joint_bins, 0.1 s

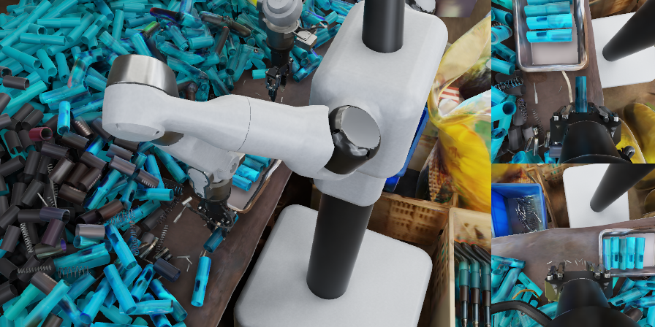R joints -116 -29 60 131 -18 17 -56, 275 -237 125, 0 -1 -100, 12 99 -1, 49. L joints 123 60 -47 -130 -66 30 1, 248 200 44, -1 0 -100, -99 13 1, 30. Camera -105 830 1217, 26 -57 -78, -91 -41 0

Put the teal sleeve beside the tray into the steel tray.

128 128 128 128 128 128 128 146 128 127 116 128 93 138 117 54
